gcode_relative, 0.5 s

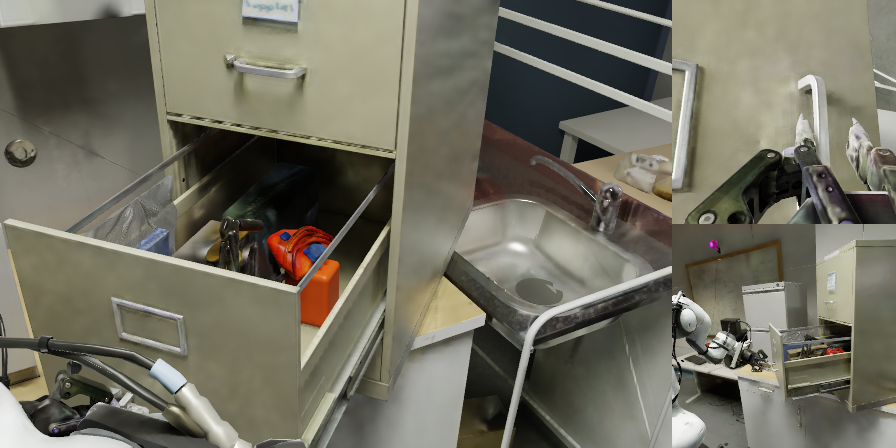R 467 -29 220, 13 -93 -35, -31 30 -90, 31. Camera -126 -9 807, 79 -36 -50, -40 -92 2

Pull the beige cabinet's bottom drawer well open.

G91 G1 X-2.9 Y32.5 Z23.5 A-0.2 B0.1 C-0.2 S87.4
